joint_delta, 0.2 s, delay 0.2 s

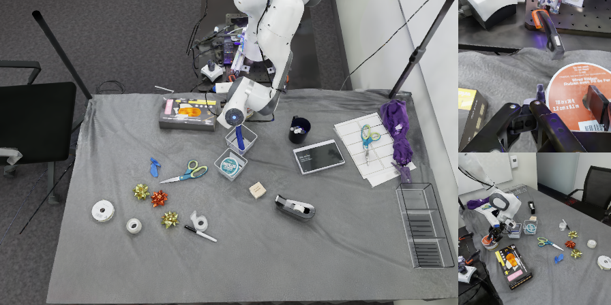R joints 27 35 -39 -131 14 112 -30, 290 -103 76, -71 6 -70, 0 100 9, 50. Camera 1221 -157 1392, -45 1 -89, 1 100 0

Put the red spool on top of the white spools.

R506483490498488488505508
